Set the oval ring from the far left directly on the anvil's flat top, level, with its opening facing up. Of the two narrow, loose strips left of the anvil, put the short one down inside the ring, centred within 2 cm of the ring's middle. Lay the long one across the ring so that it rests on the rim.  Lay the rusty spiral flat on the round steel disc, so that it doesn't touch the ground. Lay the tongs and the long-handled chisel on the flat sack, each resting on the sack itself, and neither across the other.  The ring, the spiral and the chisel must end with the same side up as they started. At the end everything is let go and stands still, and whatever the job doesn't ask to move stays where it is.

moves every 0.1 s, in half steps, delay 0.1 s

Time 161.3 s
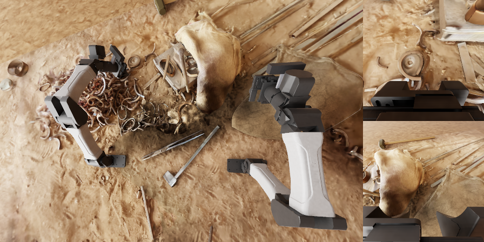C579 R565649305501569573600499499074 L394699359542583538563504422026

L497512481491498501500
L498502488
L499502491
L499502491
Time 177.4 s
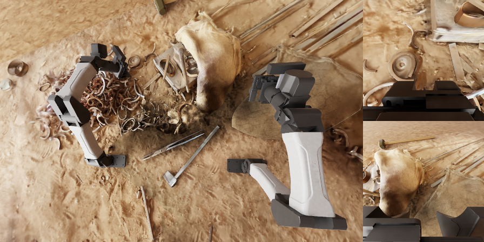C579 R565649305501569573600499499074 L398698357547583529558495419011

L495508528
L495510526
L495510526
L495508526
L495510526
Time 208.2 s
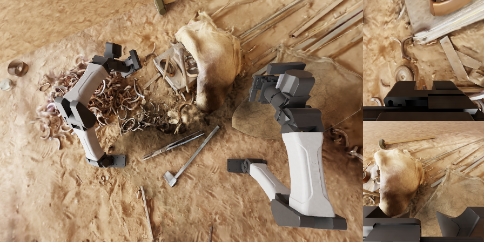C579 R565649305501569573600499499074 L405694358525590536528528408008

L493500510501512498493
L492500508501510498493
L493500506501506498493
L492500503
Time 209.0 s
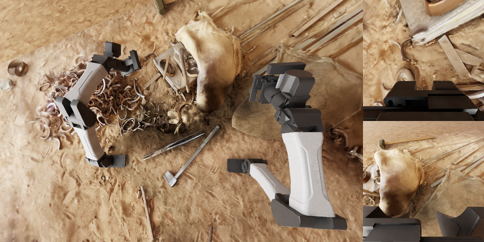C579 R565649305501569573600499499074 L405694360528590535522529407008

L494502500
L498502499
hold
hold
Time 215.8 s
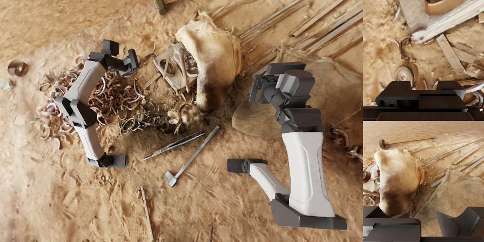C579 R565649305501569573600499499074 L404692358528591530522524405020

L510400496512498498500
L510408498513498499500
L507418499513498499500
L504424500513498499500
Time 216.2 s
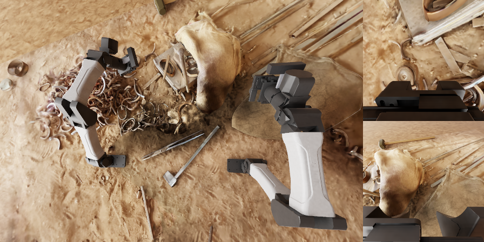C579 R565649305501569573600499499074 L404689357528592529522523405020

L504424502513498499500
L504424502514498497500
L505424504516498498500
L503432508516498498500
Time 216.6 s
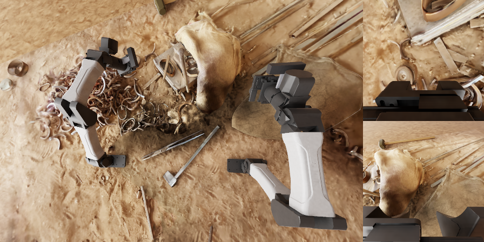C579 R565649305501569573600499499074 L405687356528592529522523405020

L501450507512498498500
L498482506
L496510500
L494522498494500504500
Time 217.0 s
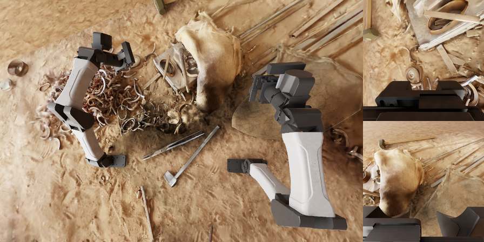C579 R565649305501569573600499499074 L406677358530588536523530407020

L494522498494500504500
L494522498
L496520500
L497518501
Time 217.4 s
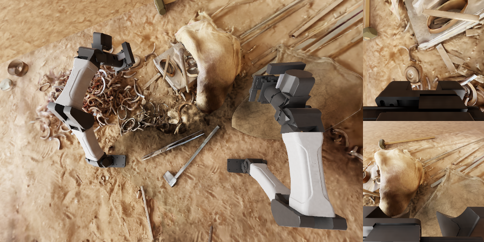C579 R565649305501569573600499499074 L405677357529589535523529407020

L499518502
L499518502
L499514502
L499508502
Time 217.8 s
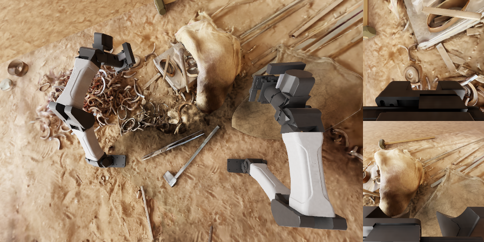C579 R565649305501569573600499499074 L405678357529589534523528407020

hold
L499496502
L499496502
hold
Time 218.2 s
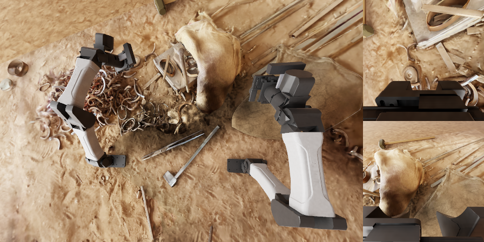C579 R565649305501569573600499499074 L405679357529590534523528407020

hold
L498496495502492496500
L498494488502482494500
L496492483500474494500
L495478481504468491500
L499454487509466489500
L503442488514464488500
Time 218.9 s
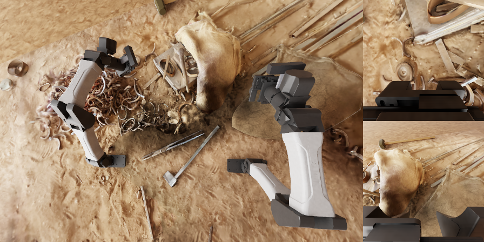C579 R565649305501569573600499499074 L404685354525592531533522408020

L506442492514464487500
L505452487512464488500
L506460485510464487500
L505466483510464487500
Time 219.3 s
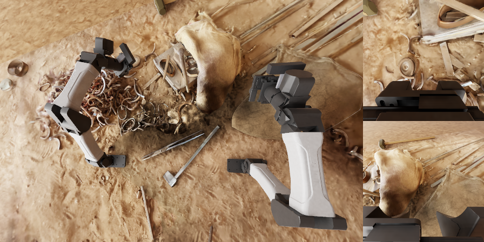C579 R565649305501569573600499499074 L403681352522591536548522415020

L505466483510464487500
L504464484510464487500
L505462487512466488500
L505462487512466488500
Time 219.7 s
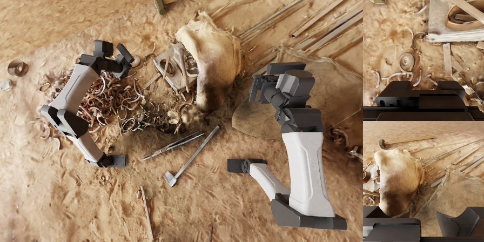C579 R565649305501569573600499499074 L402681348519590539562520424020

L504464484512466488500
L504466484510464487500
L505468483510464487500
L505470483509466489500
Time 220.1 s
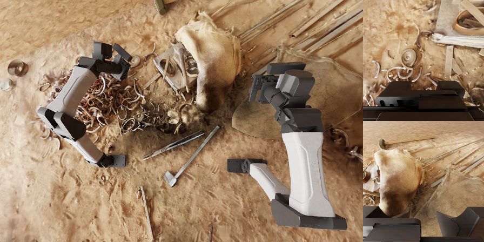C579 R565649305501569573600499499074 L402680346515590541574518435020

L503472482509466489500
L503472482509466489500
L503474482510466487500
L503474484512466488500
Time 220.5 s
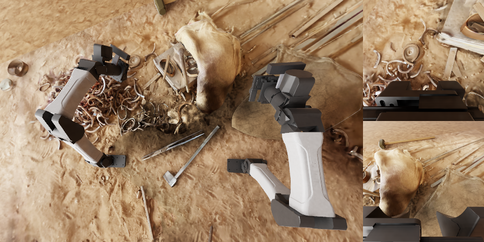C579 R565649305501569573600499499074 L401680343510590543583516447020

L503474484512466488500
L504474484512466488500
L504476484512466488500
L503478484510468487500
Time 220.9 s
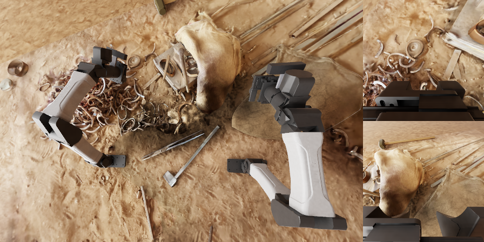C579 R565649305501569573600499499074 L400680340506590544591513461020

L503480484509468489500
L503480484509468489500
L503480484511466489500
L503482482512466488500
